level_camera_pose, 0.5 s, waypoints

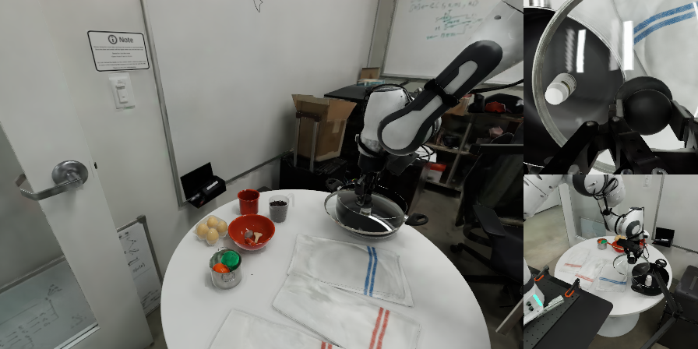R 329 448 689, 1 100 1, -71 2 -70, 46. Camera 624, 0 46 89, 100 0 0
R582612422501600501429502430046

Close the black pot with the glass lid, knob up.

R594610443500600500429500430006
